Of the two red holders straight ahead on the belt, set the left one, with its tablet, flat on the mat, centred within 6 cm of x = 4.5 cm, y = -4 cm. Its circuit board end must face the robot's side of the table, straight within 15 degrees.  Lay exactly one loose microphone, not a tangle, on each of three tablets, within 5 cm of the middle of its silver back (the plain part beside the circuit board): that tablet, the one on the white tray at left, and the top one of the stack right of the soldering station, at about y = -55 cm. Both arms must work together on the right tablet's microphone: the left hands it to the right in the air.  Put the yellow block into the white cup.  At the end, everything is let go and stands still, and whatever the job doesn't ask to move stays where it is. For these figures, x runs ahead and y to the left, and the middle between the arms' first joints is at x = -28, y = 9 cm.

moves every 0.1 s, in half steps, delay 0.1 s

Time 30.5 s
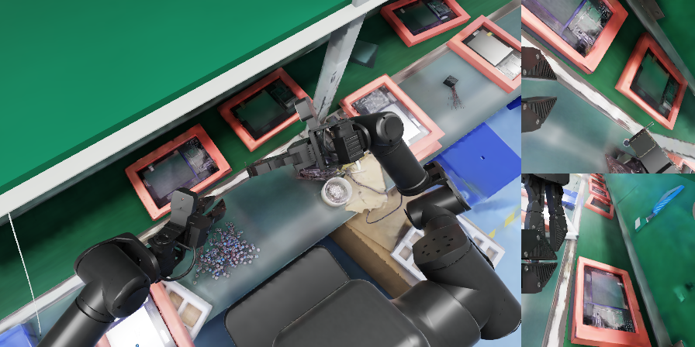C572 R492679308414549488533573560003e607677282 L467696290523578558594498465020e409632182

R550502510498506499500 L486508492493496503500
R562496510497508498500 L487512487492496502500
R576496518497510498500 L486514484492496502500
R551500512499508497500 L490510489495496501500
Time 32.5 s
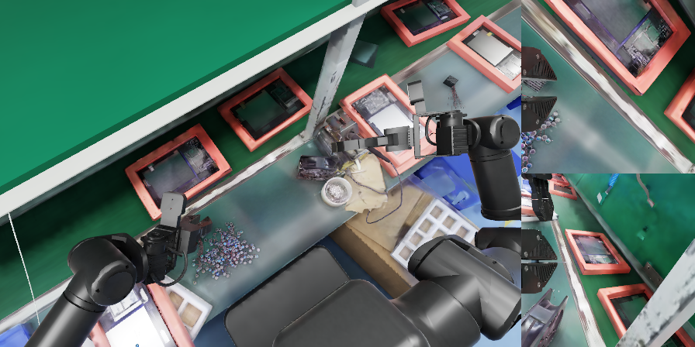C572 R548674323414551509550578537003e639664259 L456705278512592538598496479020e409631184

R549502520497510498500e520476486 L489510491493496503500
R560502525494512499500e525470485 L489512487492496502500
R575504531495516497500 L486512484490496501500
R547502519497510498500 L489508491495496501500
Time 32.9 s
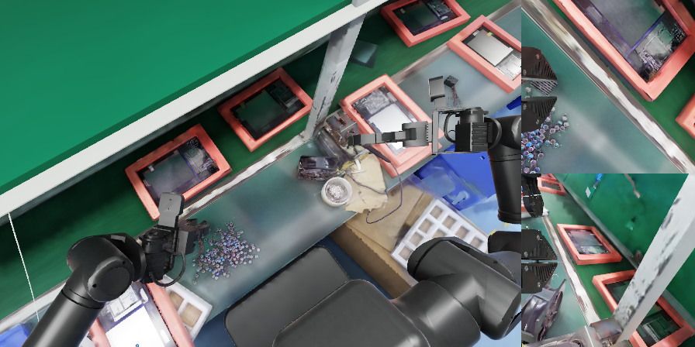C572 R559673327416552514553579530003e642660256 L454707276510594534598496482020e409631185

R545502523496510500500 L489508491493496503500
R557506530494514499500 L489510487492496502500
R570506538492518498500e520468491 L486512484490496501500
R545504523495510497500e519470493 L490510489495496501500
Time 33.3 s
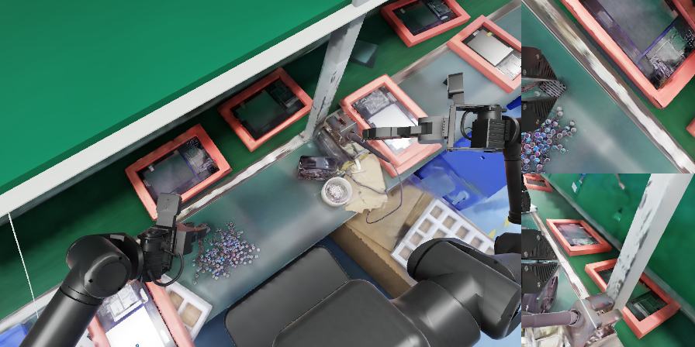C572 R569674333417552520555580523003e644658254 L451709273508595529599496485020e409630186

R545508525495512497500 L489510491493496503500
R554510535494516499500 L489510487492496502500
R567512543492518498500 L486512484490496501500
R544508527495512497500e512474500 L490508489495496501500
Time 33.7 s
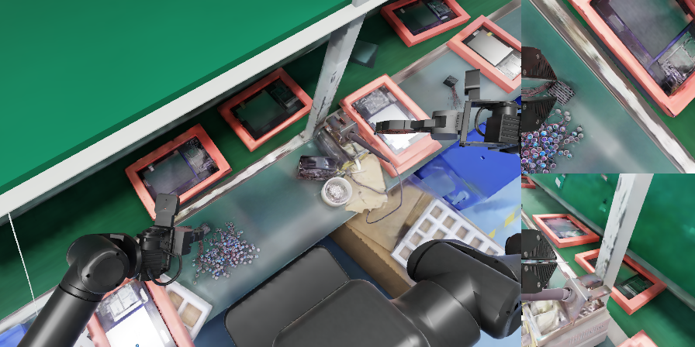C572 R579675339419554525558580514003e647654254 L449711271507597524599496487020e409630186

R543510526495512497500e513474498 L489510491493496503500
R555514533493516496500 L489510487492496502500
R566516542492520498500 L486512484490496501500
R542510528496512500500 L490508489493496500500
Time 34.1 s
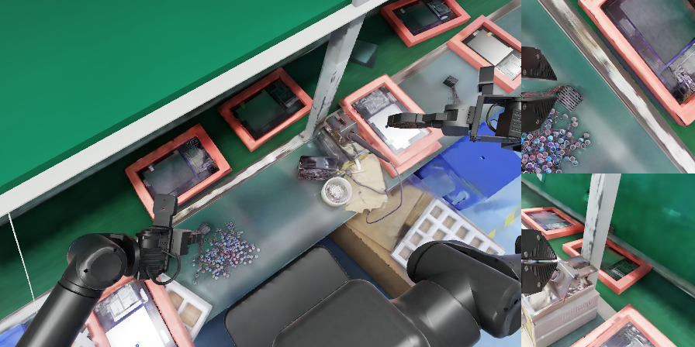C572 R589677345423556531560580505003e648649254 L447713268505598519599497490020e409630187

R542516528494512499500 L489510491495496501500
R550522533494516499500e508478502 L487512487492496502500
R561530539492522498500e509476501 L485514482489496503500
R542522523493514496500 L490508489493498503500
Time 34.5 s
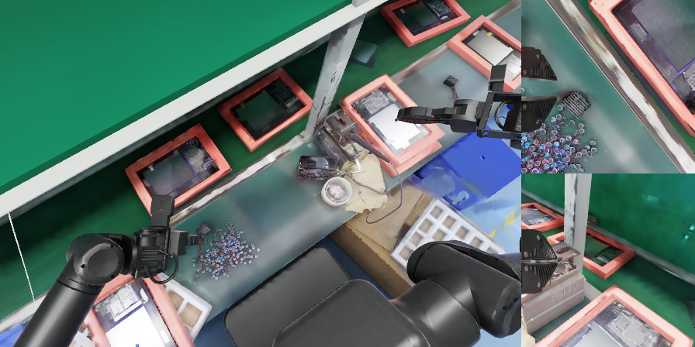C572 R599680351427557537560580495003e649647255 L445715266504599514600497493020e409630188

R538526523492514498500 L490508489495496501500
R544534531492518498500 L488510486492496502500
R554544535489522498500 L484514483489496503500
R533526522494514499500 L490510489495496501500
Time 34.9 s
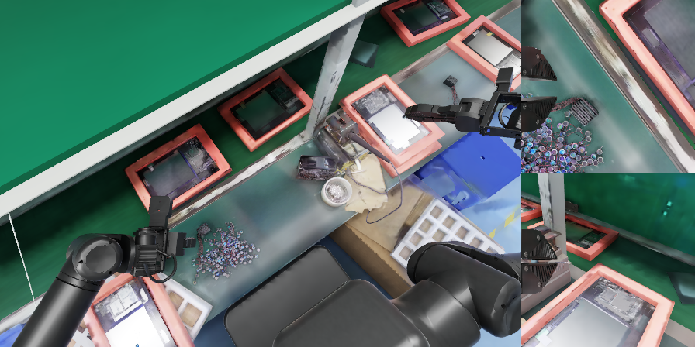C572 R608686357432560542560579483003e650645256 L442717264502600509600498496020e410629189

R530530523496514500500 L487512490495496501500
R539542528494518499500 L485516486492496502500
R547552531491522499500 L484522481489496503500
R530532520494512499500 L489514487495496501500
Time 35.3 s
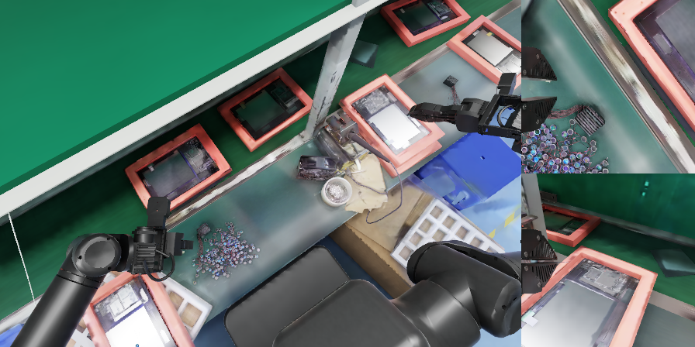C572 R615693362438563547557577473003e649646257 L440719261501600505600499499020e410630190

R521540515496508500500 L490518489496498500500
R517548518496508500500 L490522489496498500500
R519554514496510500500 L490522489
R515540514498508499500 L494518491497498501500
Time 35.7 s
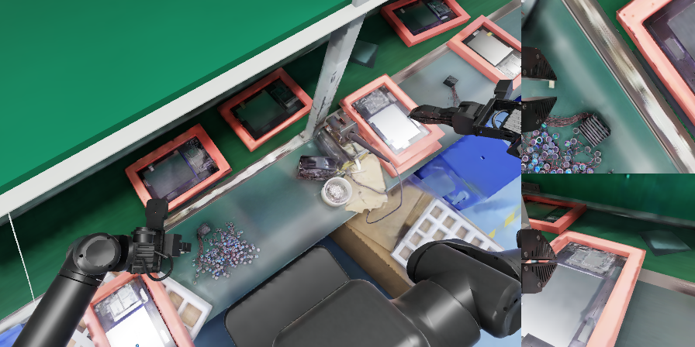C572 R620702365442564549555576466003e648647259 L438723259500600502600500500020e410631190

R509526508 L495512492
R505524503 L496512495
R503524502 L495512497
R502524501 L495510497
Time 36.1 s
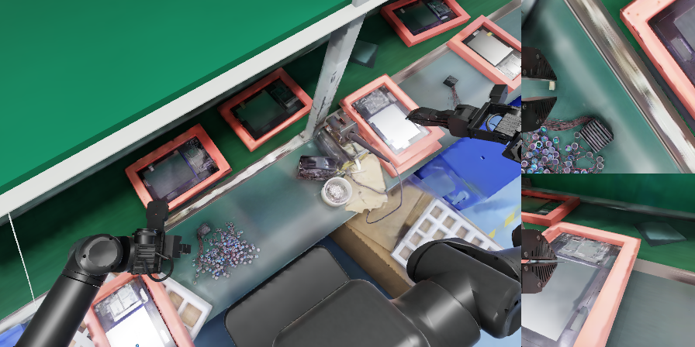C572 R622708367443565551555576464003e647649260 L437725258500600501600500500020e410632190

R501518503 L497508498
R502516501 L497508498
R502514501 L497508498
R501514503 L496506500
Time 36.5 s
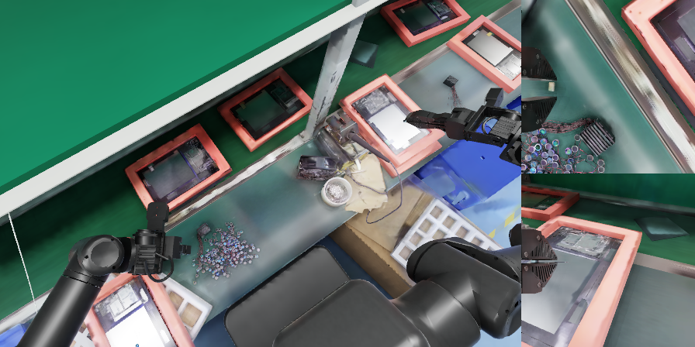C572 R622711367443565550555576464003e647650260 L437727258500600500600500500020e410632190

R501514503 L496506500
R502510501 L497504501
hold
hold
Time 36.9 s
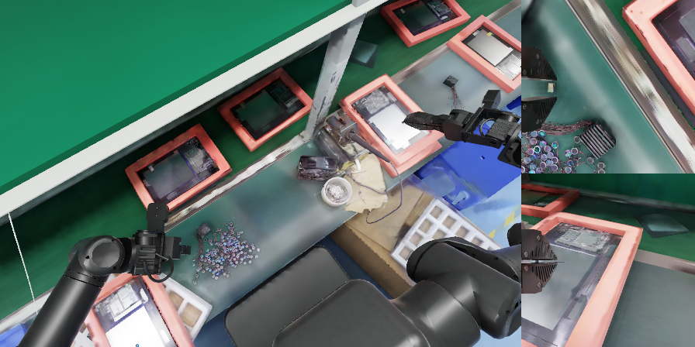C572 R622713367443565550555576464003e646650261 L436727258500600500600500501020e410633190

hold
R495512501 L498506499
R491520499 L499512497
R490522497 L499514497500498500500
R492520498 L501512498
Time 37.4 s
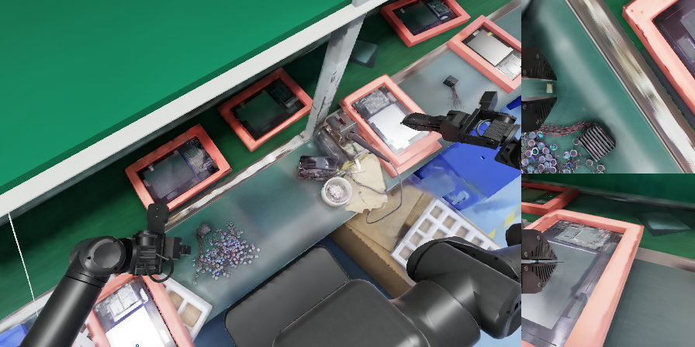C572 R621716367443565551555576464003e646651261 L436729258500600501600500501020e410633190

R494516499 L501510498500498500500
R494510499 L499506497
R498510499 L499508497
R500512500 L499512497
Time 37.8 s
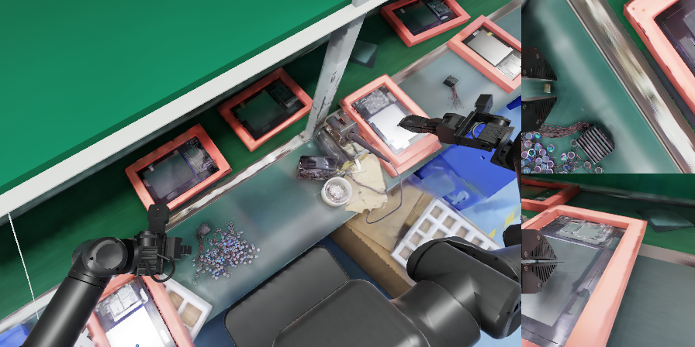C572 R620718366443565551555576464003e646652261 L436730258500600501600500502020e410634190

R500512500 L501514498
R500508500 L501514498
R500504500500500500507 L501508498498500499494
R500502500498502499507 L501504498498500499494
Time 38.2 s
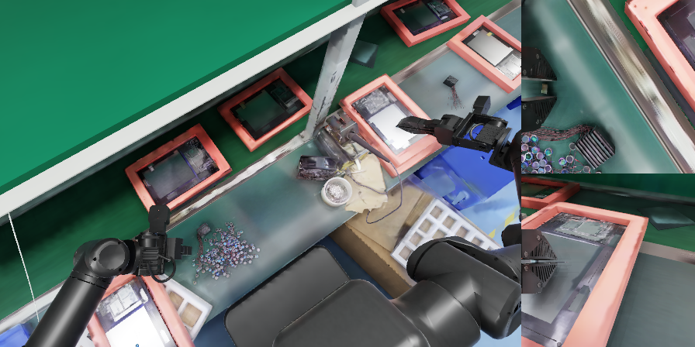C572 R620720366443565550555576464003e645653261 L436733258500600501600500502020e410635190

R500500500500502500506 L500502500499500502489
L503500499499500502491
L503500499500500500492
L501502498500500500493
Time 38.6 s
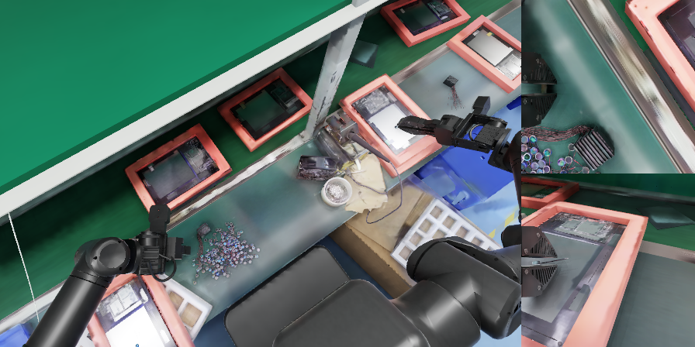C572 R620720366443565551554576464009e645653260 L436733258500600500600500503012e411635190

L500500500500500500495
L500500500500500500495
L498500499500500500504
L498500499
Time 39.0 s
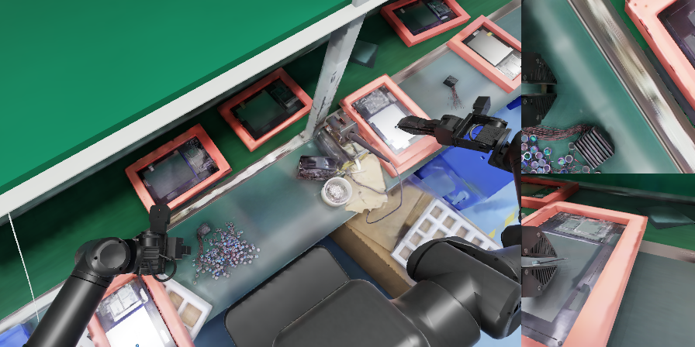C572 R620720366444565551554576464009e645653260 L436733258500600500600500503012e411635190

L500500500
hold
R505496496 L504474500
R510490492 L508448502
R514486488498498499511 L529442513505506496500
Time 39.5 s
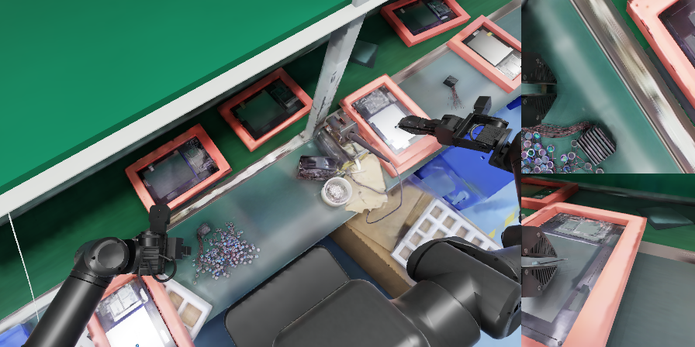C572 R621720366444565551554576464009e645653260 L437730257500600500600500503012e410634190

R517484484498498499511 L549452520509510494500
R519482484500500500509 L560456520507512492500
R512488488 L537472516505506496500
R514486485 L542480519508506495500
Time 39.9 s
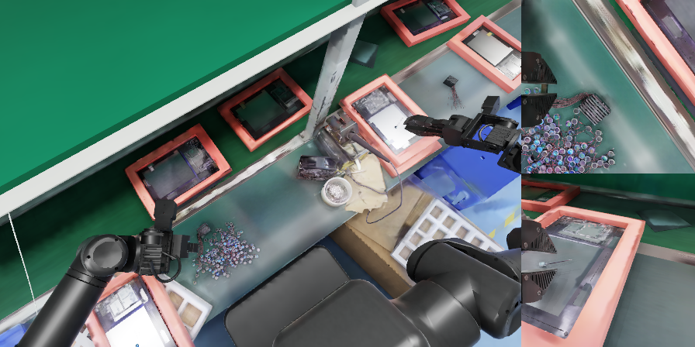C572 R624716364443565551554576464019e647651258 L445721260504600504600496497012e410631191

R519478481 L558480521509510494500
R525474478 L572476525508512491500
R517486484 L550484518505508491500
R516486486 L548486517507508492500e504514512
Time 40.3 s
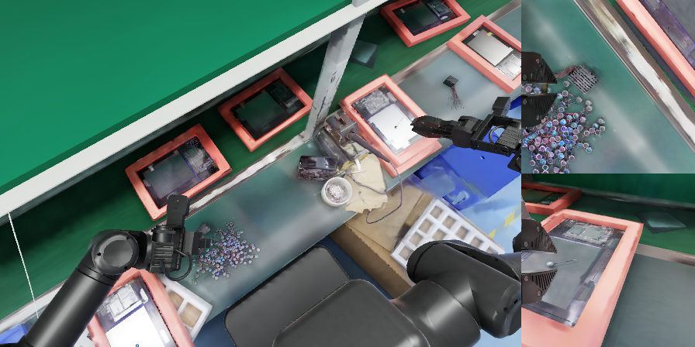C572 R627712361443565551554576464020e648650256 L456717264509599508599492491012e411631193

R518482483 L559482522509510494500e507518516
R524476480 L574478524508512491500
R516486486 L549484516506508494500
R507496492 L546486516506508494500
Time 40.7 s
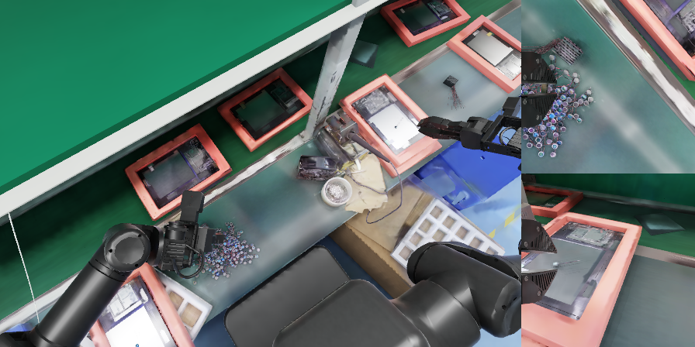C572 R630708358443565551554576464020e649648254 L466714268514598512598488485012e412633197

L560482520508510491500
L573478526509512489500
L546486516506506494500
L548486517506506494500
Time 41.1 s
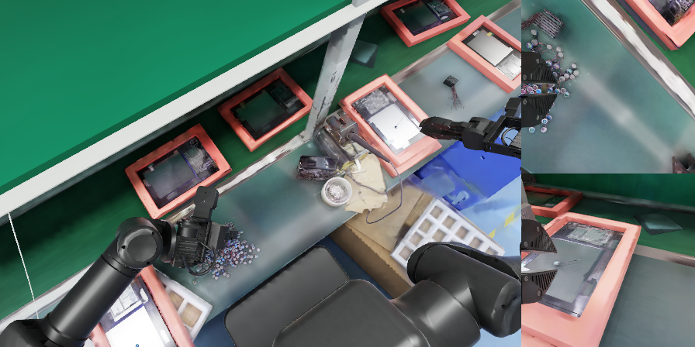C572 R631708357443565551554576464020e649648253 L477711271520597516596484478012e414634201

L562484521507508492500
L576482525508510491500
L547490515506506494500e512518519
L547492515506502494500e511522516
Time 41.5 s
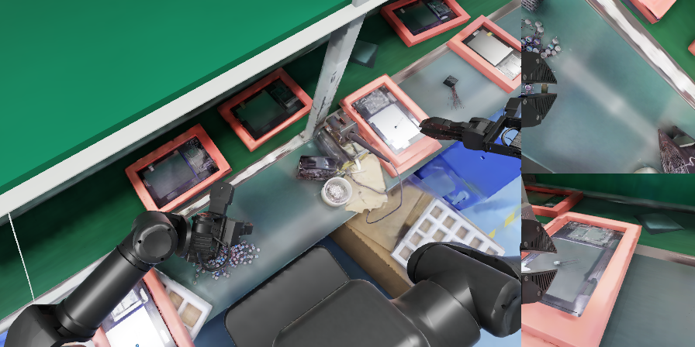C572 R631708357443565551554576464020e649648253 L488709275525595519594481473012e416636205

L562490521507502492500
L576488525507506488500
Re504490500 L546492516504504493500
Re504488500 L546494516504500493500
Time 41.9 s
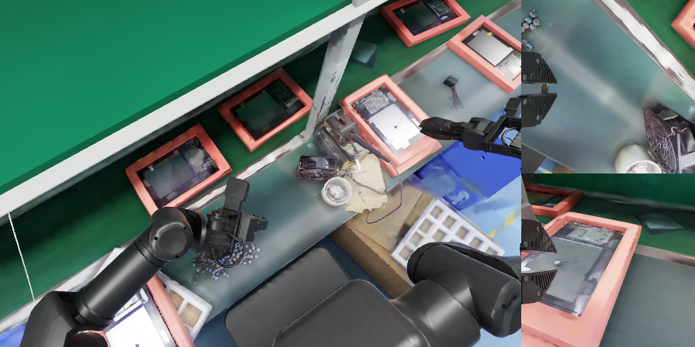C572 R631708357443565551554576464020e649648253 L499707279530593522593477470012e419639210

L561494523507500492500
L576496525508502491500
L549496516504502493500
L547496515504500493500e520528517
